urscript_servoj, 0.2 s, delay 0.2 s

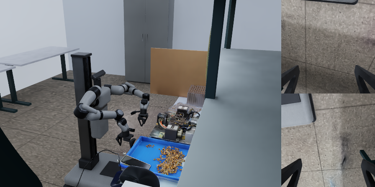R joints -52 76 -71 -142 2 62 -52, 346 -200 -112, 0 0 -100, 99 -14 0, 89. L joints 2 79 3 -141 -21 -49 -76, 356 169 -107, 2 -22 -98, -9 97 -22, 85. Torso joints 320. Base. Camera 956 -1671 881, -30 89 -34, 95 32 0
servoj([-0.9081, 1.3266, -1.2349, -2.4841, 0.0265, 1.0901, -0.9087]) # right
rq_move(2) # right
servoj([0.0430, 1.3713, 0.0533, -2.4677, -0.3639, -0.8632, -1.3259]) # left
rq_move(16) # left
set_torso([0.320])
set_base([0.000, 0.000, 0.0000])

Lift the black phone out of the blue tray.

servoj([-0.9182, 1.4399, -1.1402, -2.3955, 0.5257, 1.1533, -0.5844]) # right
servoj([0.4489, 1.4461, 0.6060, -2.4485, -0.2298, -0.8990, -0.9803]) # left
rq_move(51) # left
set_base([0.000, 0.000, 0.0003])
